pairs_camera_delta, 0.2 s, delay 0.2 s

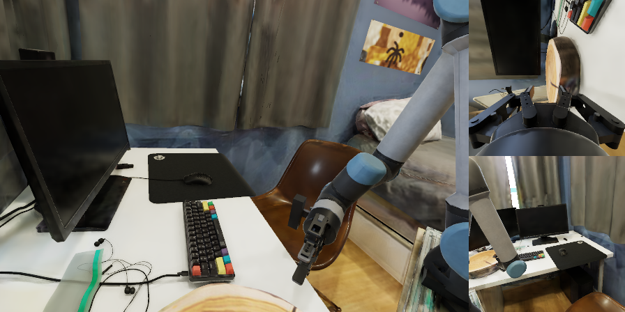R 132 214 441, -56 36 -74, -5 88 47, 56. Camera 454, 13 -92 -36

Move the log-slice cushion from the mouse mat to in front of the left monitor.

done
